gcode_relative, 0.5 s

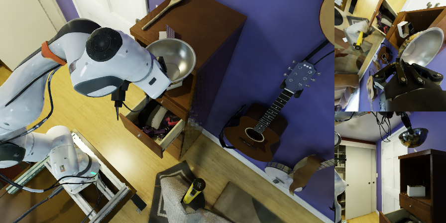R 419 -250 685, 50 -2 -87, 70 61 38, 10. Camera 116 -532 1284, 33 31 -89, 68 -73 0

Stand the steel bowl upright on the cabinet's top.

G91 G1 X63.0 Y3.9 Z-0.9 A0.4 B0.5 C-2.4 S0.0
